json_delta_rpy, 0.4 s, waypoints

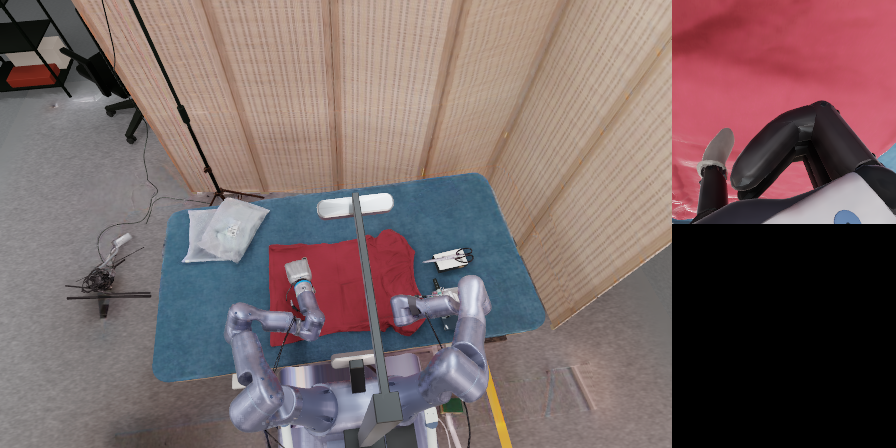R 320 -364 76, 44 10 -89, 23 -97 1, 31, tips -7 99 121, -20 129 141, -22 84 85, -39 81 76, -54 84 60. L 448 118 77, 8 -35 -93, 98 20 1, 97, tips 9 76 142, 17 165 140, 25 83 89, 39 87 72, 55 88 60. Camera -138 48 1376, 53 -4 -85, -11 -99 -2

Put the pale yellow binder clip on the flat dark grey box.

{"right": {"position": {"x": -24.1, "y": -51.2, "z": -43.4}, "rotation": {"roll": 0.3, "pitch": 0.2, "yaw": -12.6}, "grip": 0.00, "thumb": {"thumb_x": -0.2, "thumb_y": -0.4, "thumb_z": 0.8}}, "left": {"position": {"x": -0.1, "y": -0.1, "z": -0.2}, "rotation": {"roll": 0.0, "pitch": 0.1, "yaw": 0.0}, "grip": 0.99, "thumb": {"thumb_x": 0.0, "thumb_y": 0.1, "thumb_z": -0.1}, "index": {"index_x": 0.0, "index_y": -0.1, "index_z": 0.0}}}
